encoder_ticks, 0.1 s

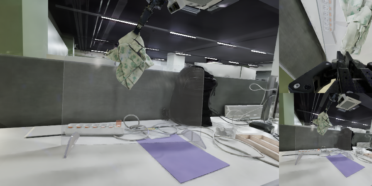R joints -3 -13 6 -120 28 130 -86, 591 103 512, 40 35 -85, -90 32 -29, 9. Camera 37 311 311, 91 -40 -9, -39 -92 7
2013,1897,2118,687,2371,3529,1072,9

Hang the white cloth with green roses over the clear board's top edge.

2009,1984,2112,780,2361,3524,1069,0
